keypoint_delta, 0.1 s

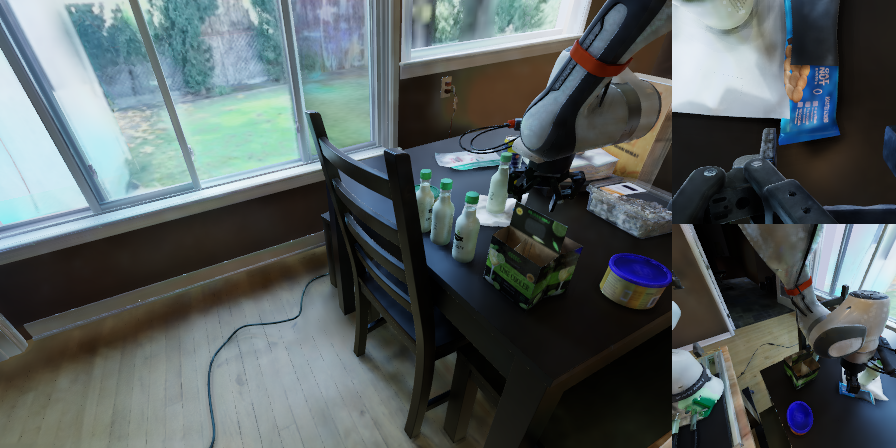R 431 413 661, 8 98 20, 93 0 -38, 65. Camera 494, -4 54 84, 100 8 0

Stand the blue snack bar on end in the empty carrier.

R501514505506500503497500503
